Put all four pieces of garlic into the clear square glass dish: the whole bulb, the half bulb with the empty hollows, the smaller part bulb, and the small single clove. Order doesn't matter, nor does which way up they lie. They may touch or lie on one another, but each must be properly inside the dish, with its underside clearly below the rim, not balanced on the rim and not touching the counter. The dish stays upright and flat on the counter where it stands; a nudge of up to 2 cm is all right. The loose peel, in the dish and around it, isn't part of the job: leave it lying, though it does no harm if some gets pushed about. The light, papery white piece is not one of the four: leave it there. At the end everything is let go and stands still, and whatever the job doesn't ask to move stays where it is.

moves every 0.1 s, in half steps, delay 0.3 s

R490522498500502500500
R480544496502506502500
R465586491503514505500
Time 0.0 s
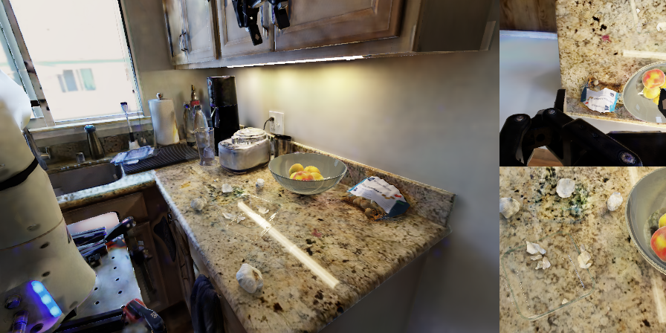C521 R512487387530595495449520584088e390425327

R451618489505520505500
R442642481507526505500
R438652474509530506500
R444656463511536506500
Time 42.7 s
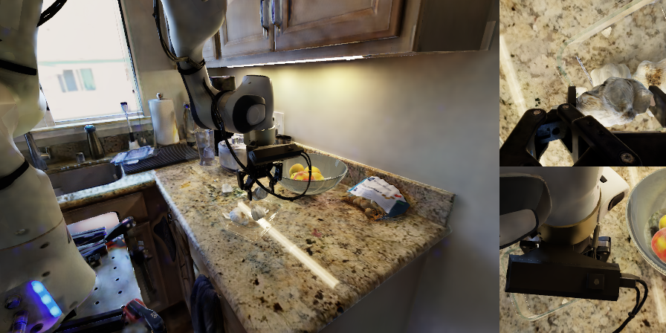C521 R504593415500600502408501460070e453443356

R494564499
R497558504
R503550505
R509538506
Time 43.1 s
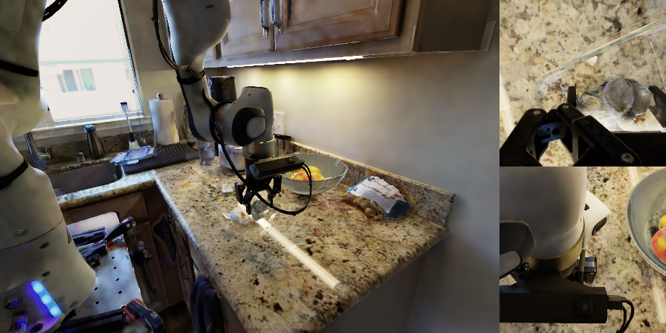C521 R502600408499600500411499455070e455445356

R511530506498506498490
R513520506498506498490
R511512506499506496490
R511506506499504496490
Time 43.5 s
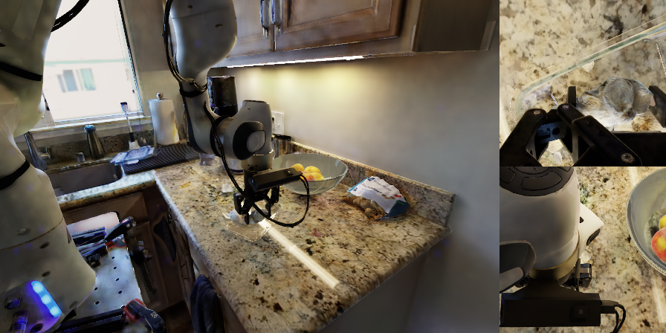C521 R500607408499600500411499454070e459449358

R509502504499504496490
R509500504498506498490
R508500503498506498490
R508502503
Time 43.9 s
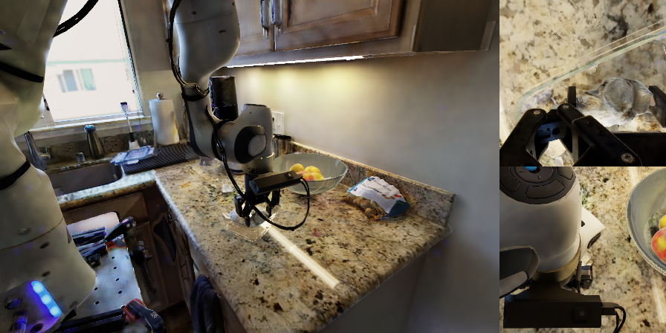C521 R501609408499600500411499454070e460450359

R504502503
hold
hold
hold
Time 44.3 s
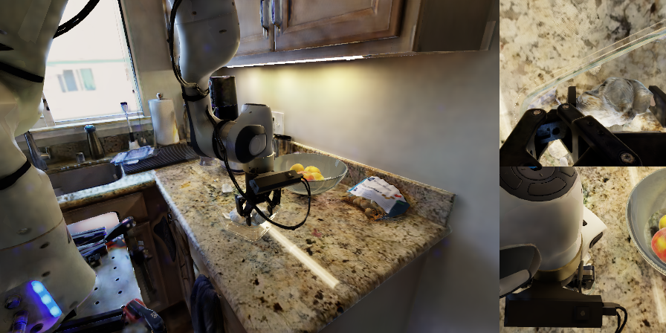C521 R502609409500600500410500456070e460451359

hold
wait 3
R498500498500500500514
R498500498500500500512
R498500498500500500512
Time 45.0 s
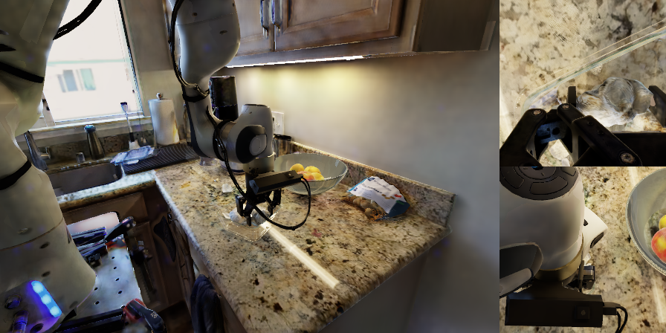C521 R502609409500600500410500456070e460451360

R498500498500500500506
hold
hold
hold
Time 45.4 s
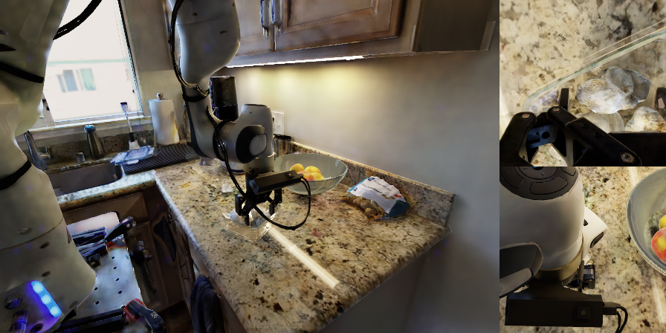C521 R502609409500600500410500456082e460451360

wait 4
R498480500
R498462500
R498428500
R496396497
R478376522
R459368547
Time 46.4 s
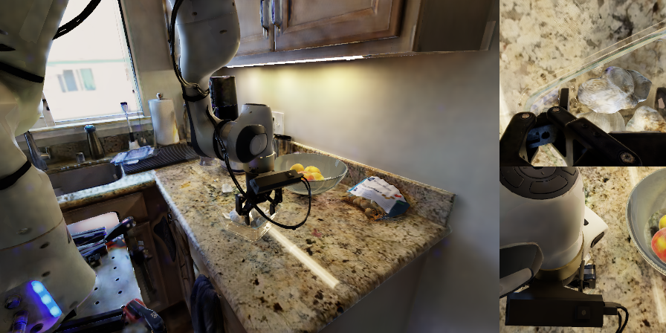C521 R502608409500600500410500456082e459450359

R433402589496500501500
R413440618497502504500
R405476637497506504500
R407498650497508504500
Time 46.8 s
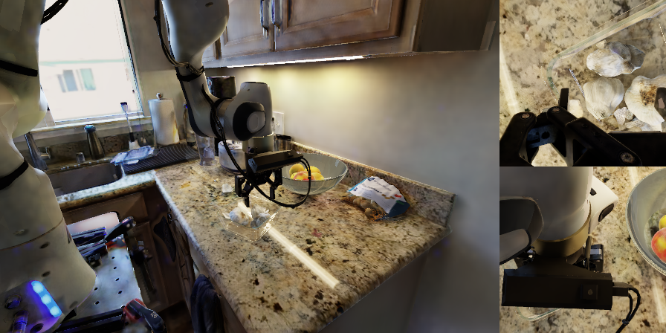C521 R502594415501600501410502457082e453443357

R416508657497510504500
R423514661497512506500
R429520662497512504500
R435524663495512503500
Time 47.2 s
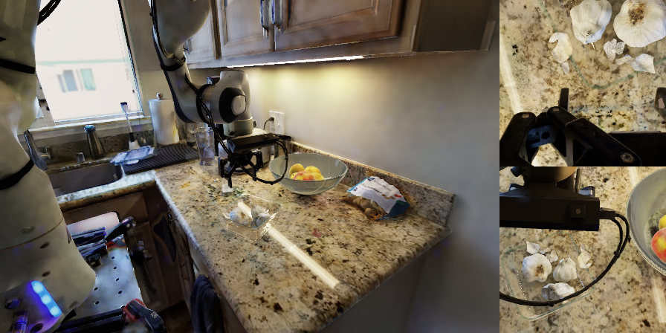C521 R488589435502600501409502459082e447442364

R437526663495512503500
R437524665496510501500
R439526664496510501500
R440528662496508501500
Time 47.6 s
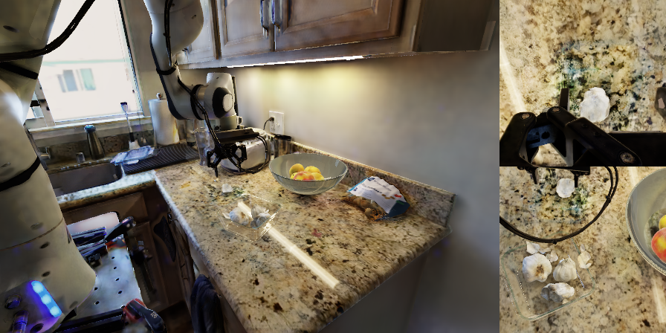C521 R474590459501600502407501464082e445448375

R447534645496508501500
R456538628496506501500
R474544595496504501500
R488546567
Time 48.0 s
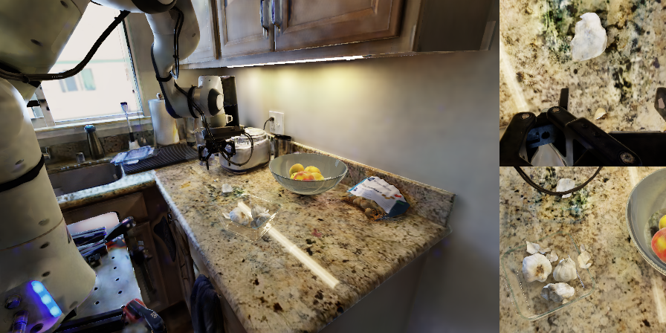C521 R463593482500600502405501468082e443457388

R501536539
R506522521
R508508514
R504498509
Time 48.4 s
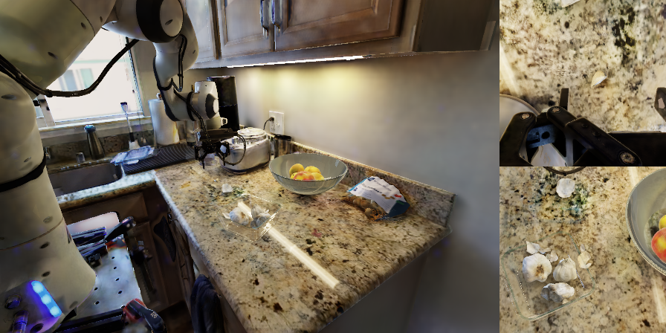C521 R457598495500600502405500470082e442467396

R501496506
R497498504
hold
R498504498
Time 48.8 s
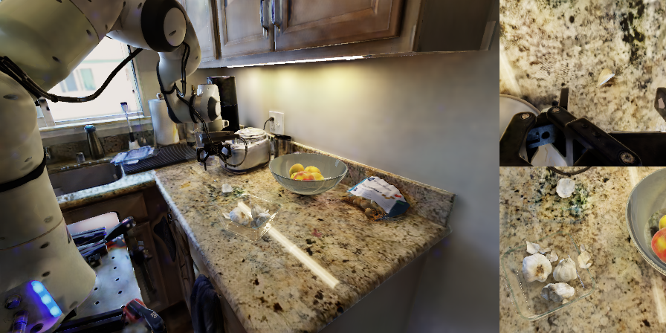C521 R458600497500600501404500470082e442471398

R498504498
hold
hold
hold
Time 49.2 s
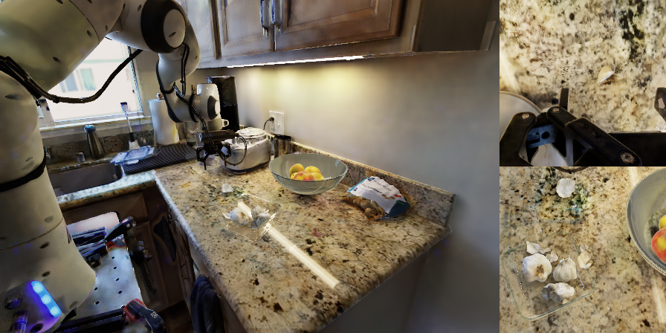C521 R458600497500600500405500470082e441471399

hold
R498504498500524500461
R497508493500546500461
R497512495500564500464
R494514497502572500473
